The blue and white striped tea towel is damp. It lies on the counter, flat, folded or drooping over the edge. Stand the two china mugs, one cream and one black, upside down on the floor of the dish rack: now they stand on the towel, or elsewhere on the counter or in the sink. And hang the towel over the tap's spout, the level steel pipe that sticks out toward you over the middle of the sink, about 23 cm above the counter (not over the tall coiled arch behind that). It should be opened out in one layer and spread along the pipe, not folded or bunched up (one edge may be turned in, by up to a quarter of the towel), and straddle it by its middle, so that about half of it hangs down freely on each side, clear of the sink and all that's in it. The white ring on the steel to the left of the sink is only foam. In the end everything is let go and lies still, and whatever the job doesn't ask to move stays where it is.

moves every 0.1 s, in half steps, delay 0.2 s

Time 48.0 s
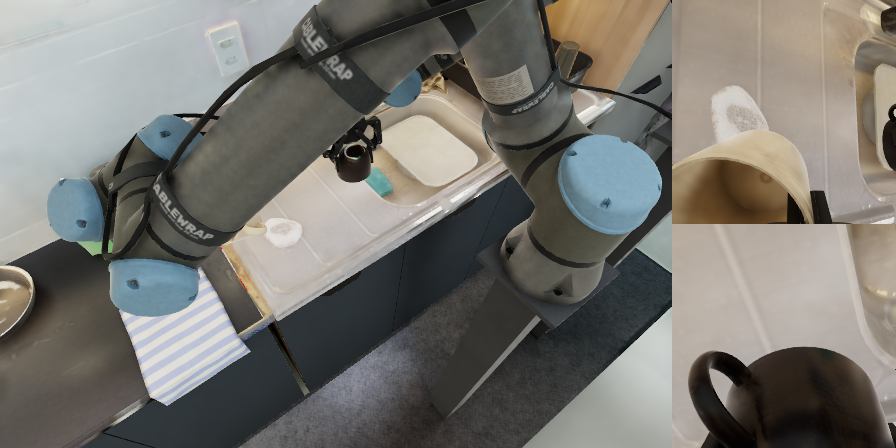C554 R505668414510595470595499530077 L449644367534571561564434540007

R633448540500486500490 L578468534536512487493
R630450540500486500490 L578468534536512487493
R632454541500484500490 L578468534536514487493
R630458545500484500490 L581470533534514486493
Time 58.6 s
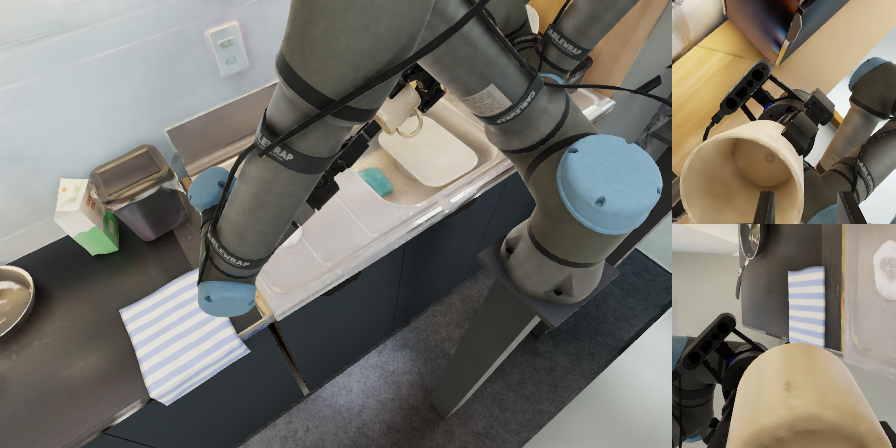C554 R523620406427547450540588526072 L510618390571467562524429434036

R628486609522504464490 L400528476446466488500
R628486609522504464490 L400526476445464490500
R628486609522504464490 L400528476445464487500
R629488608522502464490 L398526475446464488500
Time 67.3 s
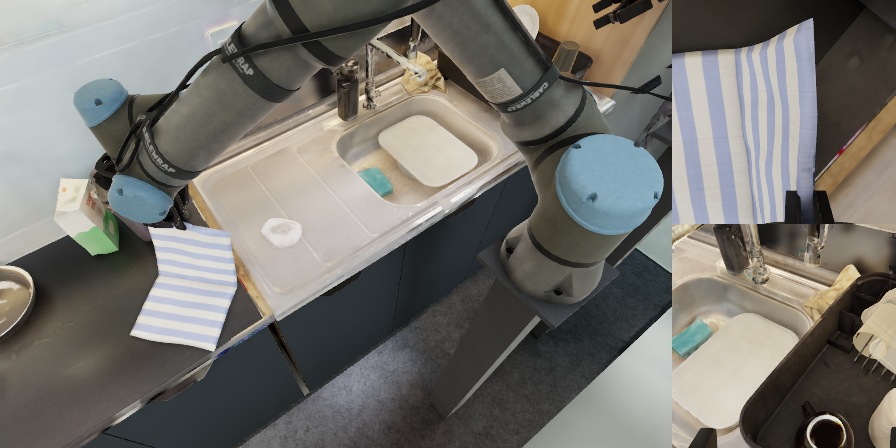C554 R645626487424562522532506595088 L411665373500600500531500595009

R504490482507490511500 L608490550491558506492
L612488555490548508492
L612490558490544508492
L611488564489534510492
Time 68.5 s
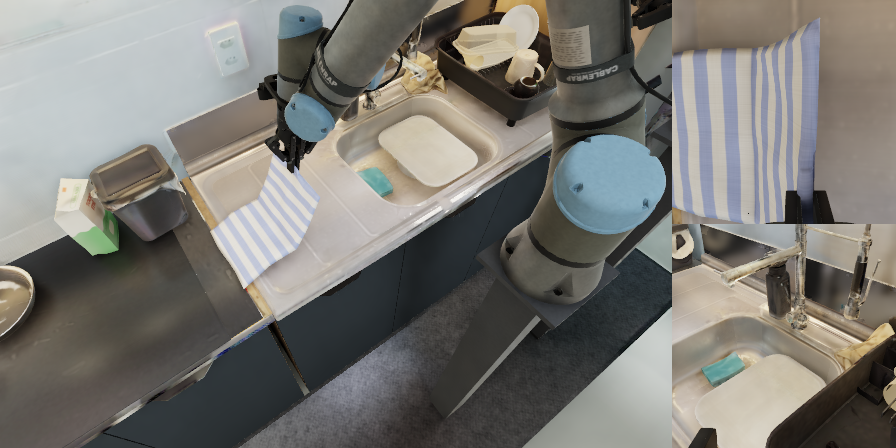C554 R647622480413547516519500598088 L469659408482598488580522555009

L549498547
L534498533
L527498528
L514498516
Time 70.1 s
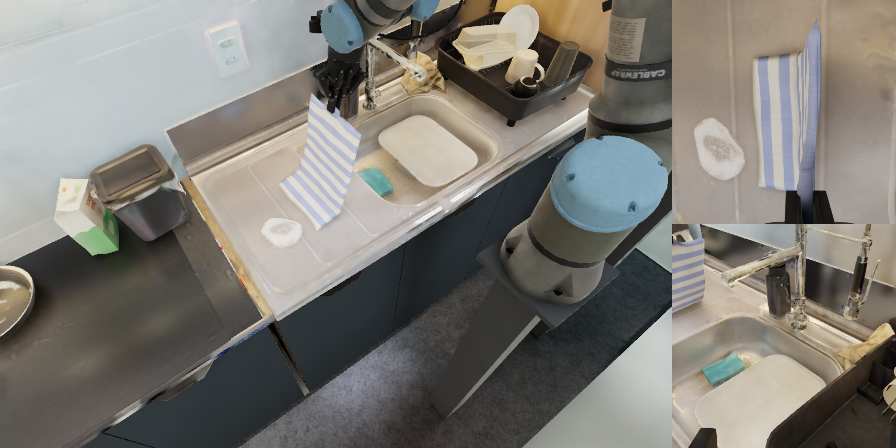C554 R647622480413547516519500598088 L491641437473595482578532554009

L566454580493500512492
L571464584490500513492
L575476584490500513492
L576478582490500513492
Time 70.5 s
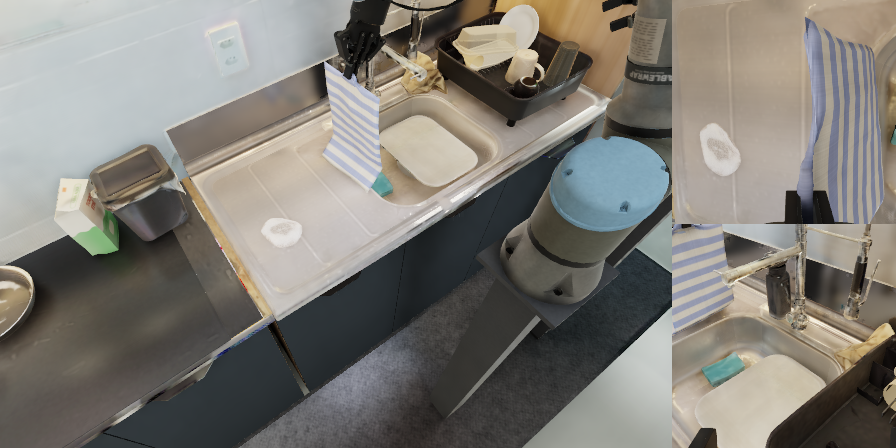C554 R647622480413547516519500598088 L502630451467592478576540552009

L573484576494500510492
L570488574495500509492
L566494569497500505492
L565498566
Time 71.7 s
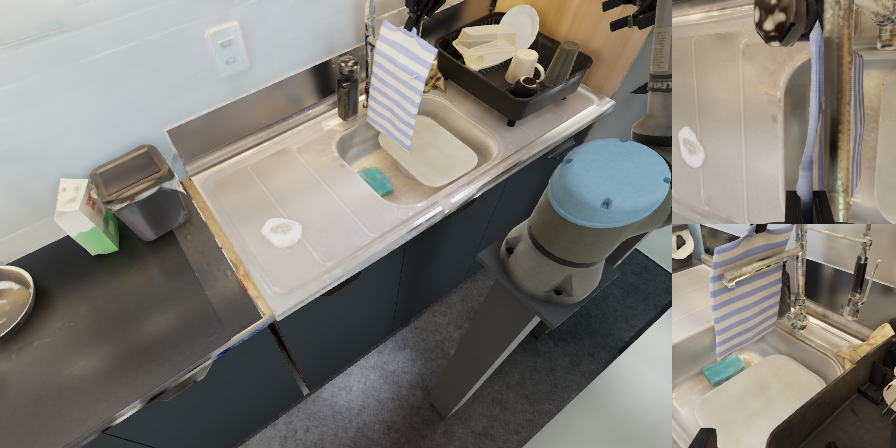C554 R647622480413547516519500598088 L539625487457585471570552548009

L571506549493500507492
L571506549493500507492
L566512545492500509492
L562520541494500510492
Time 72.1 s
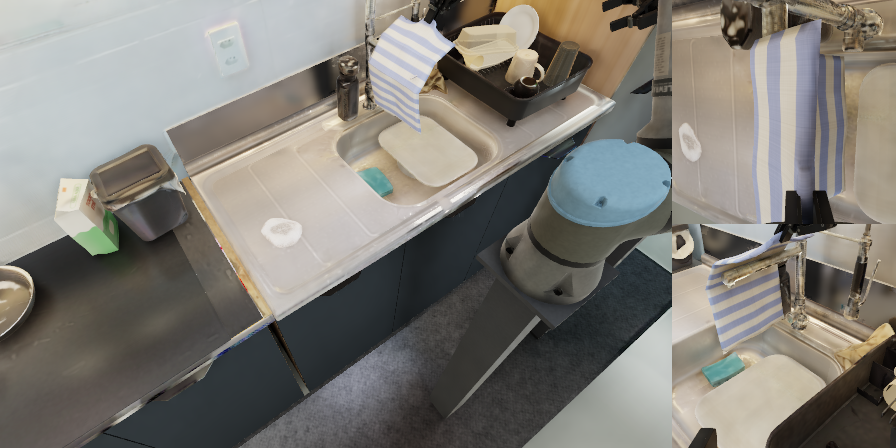C554 R647622480413547516519500598088 L552626496453582468568557547009

L548540532493500512492
L536556525492500514492
L519574514489500514492
L512582507489500514492
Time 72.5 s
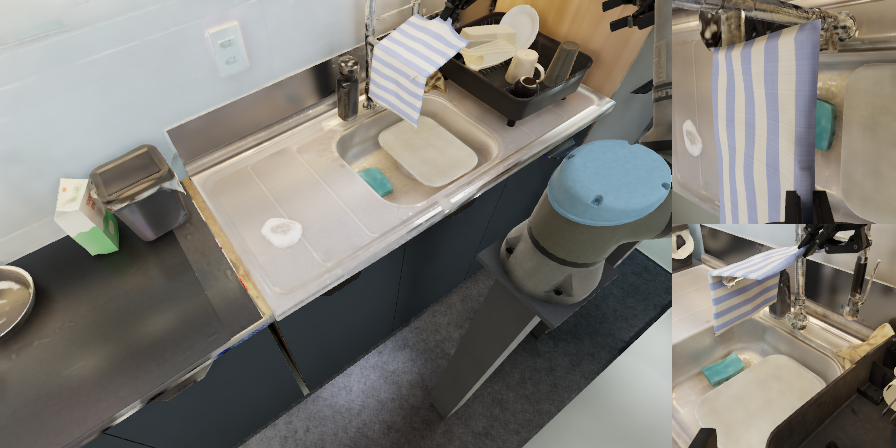C554 R647622480413547516519500598088 L562630503447577464563564544009

L498588499492500509492
L493588496497500505492
L483586489
L477584484
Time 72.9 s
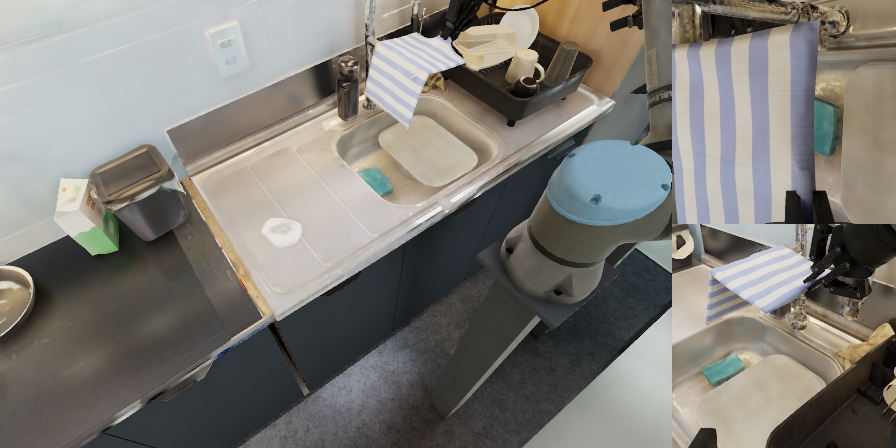C554 R647622480413547516519500598088 L564644505442571460558570540009

L467580477
L460578473
L452572468
L449566464
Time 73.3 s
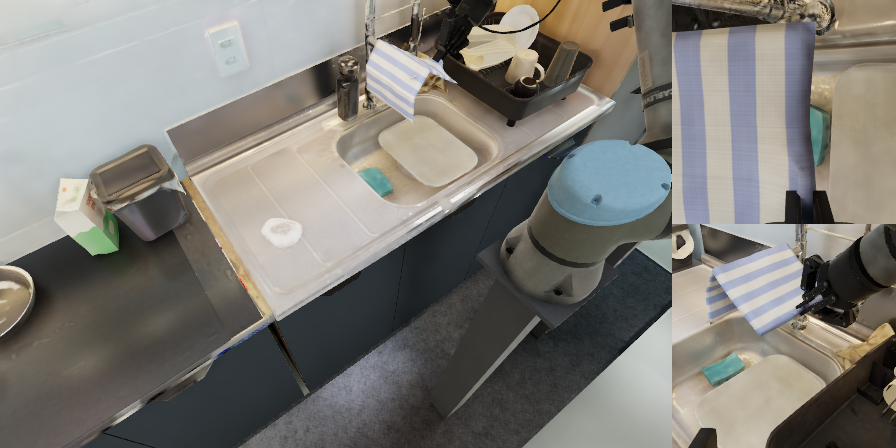C554 R647622480413547516519500598088 L560658502442571461558570541009

L466542475
L484520488
L498504499
hold
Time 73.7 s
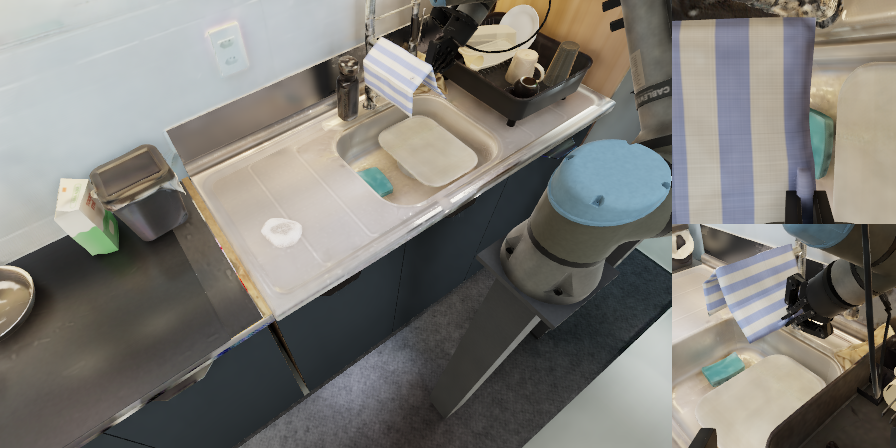C554 R647622480413547516519500598088 L553668497442571460558571540009

hold
hold
hold
hold
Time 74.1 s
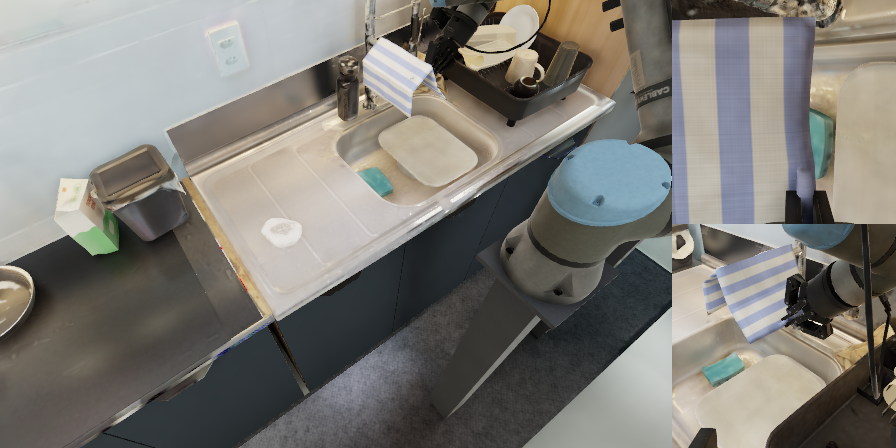C554 R647622480413547516519500598088 L553668497442571460558571540009

hold
L500500500500500500540
L500500500500500500540
L502500501500500500540
L502500501500500500530
L512486507500500500517
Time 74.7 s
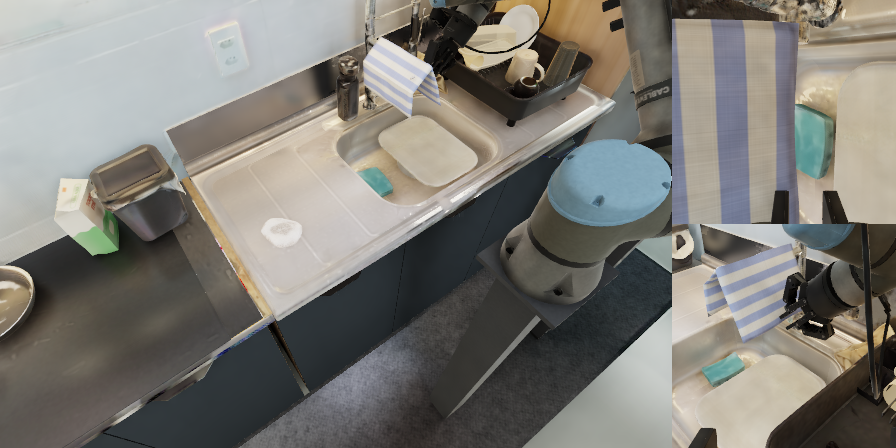C554 R647622480413547516519500598088 L553668497442571460558571540021

L522474514
L535458524
L541448528
L546440524500500500537
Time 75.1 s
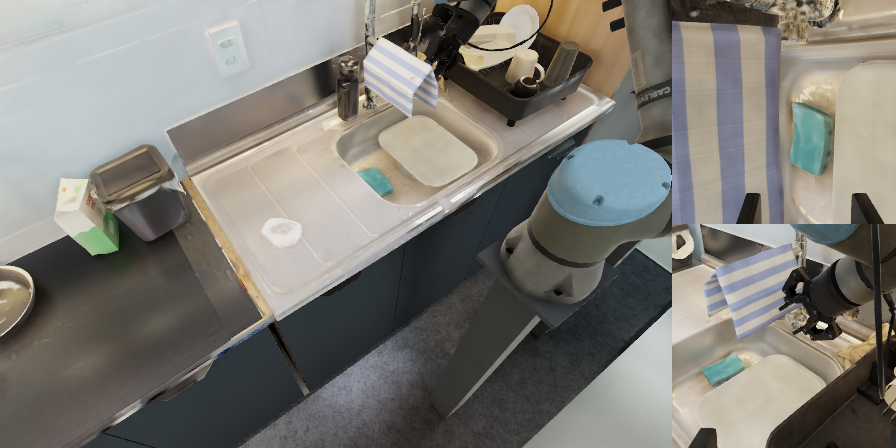C554 R647622480413547516519500598088 L555666498442571460558571540050

L547438515500500500537
L552430492500500500537
L556422474502500501524
L561412455502500501511
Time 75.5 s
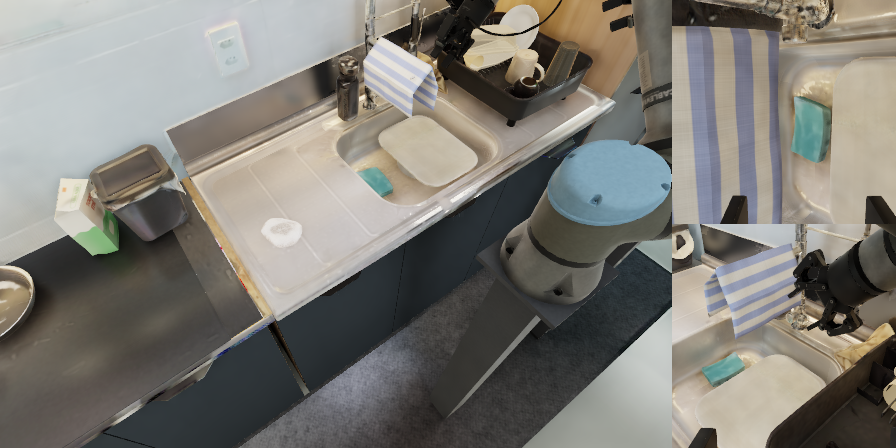C554 R647622480413547516519500598088 L563656501442570459558571539070

L562412449
L541442464
L519474484
hold
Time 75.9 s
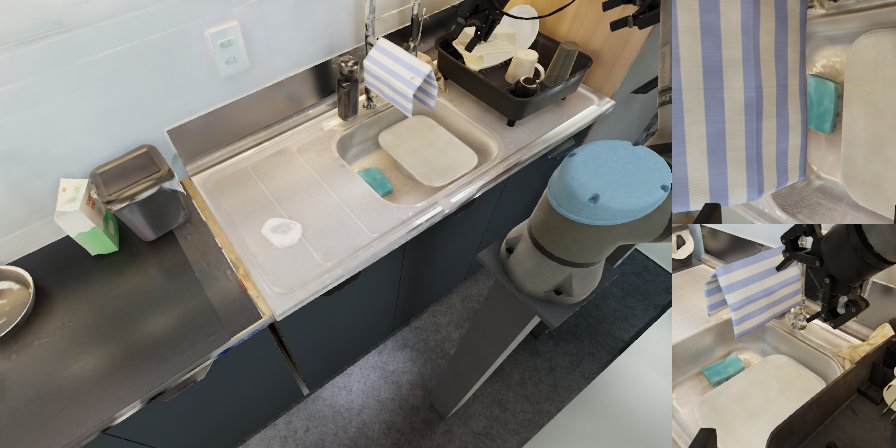C554 R647622480413547516519500598088 L573642494441570460558571540088

hold
hold
hold
hold
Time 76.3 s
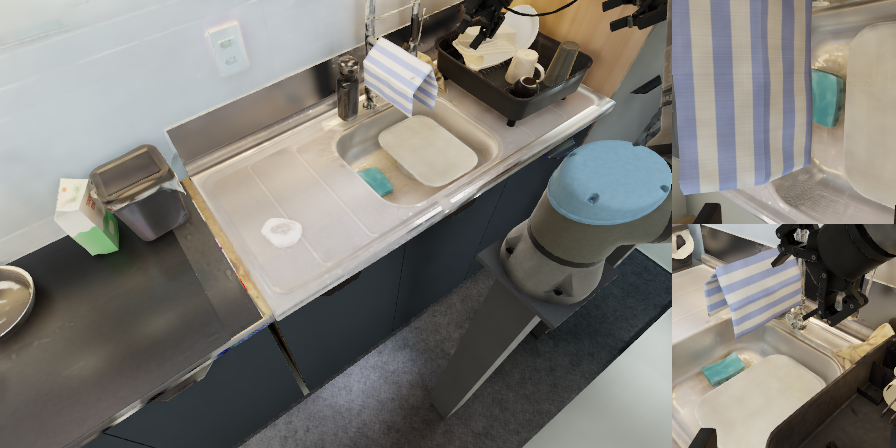C554 R647622480413547516519500598088 L574640493441570460558571540088

hold
hold
hold
hold
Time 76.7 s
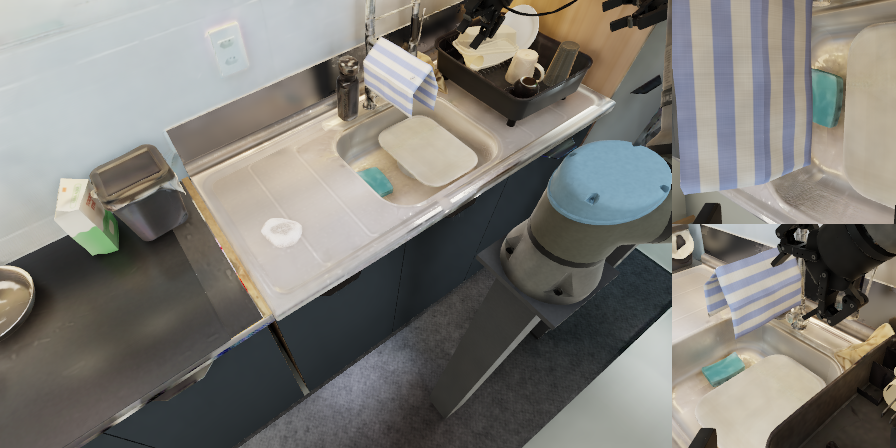C554 R647622480413547516519500598088 L574640493441570460558571540088

hold
hold
hold
hold
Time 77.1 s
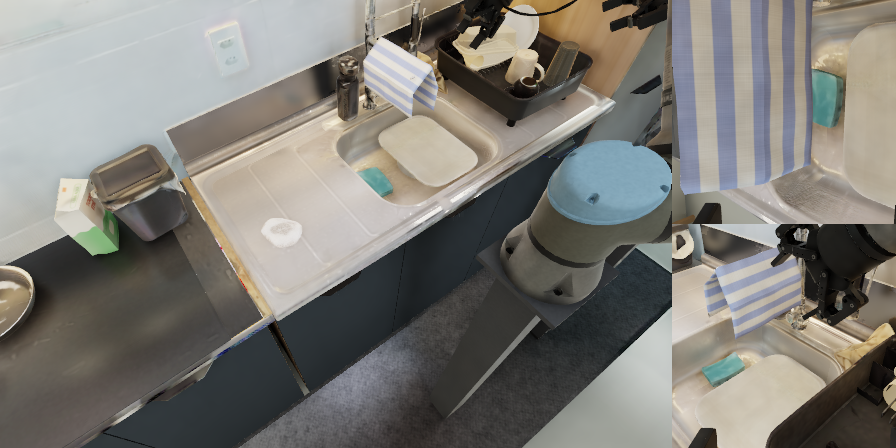C554 R647622480413547516519500598088 L574640493441570460558571540088

done
